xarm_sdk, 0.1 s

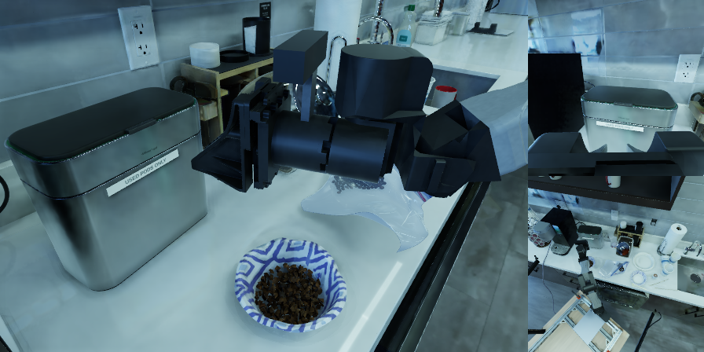R 347 466 197, 74 67 0, 67 -74 0, 29. Camera 13 565 395, 74 -39 -54, -46 -89 0
arm.set_servo_cartesian([346.6, 466.3, 197.0, 134.4, -89.6, 87.8])
arm.set_gripper_position(328)

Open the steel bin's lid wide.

arm.set_servo_cartesian([353.7, 471.7, 196.2, 132.1, -89.6, 90.3])
arm.set_gripper_position(222)
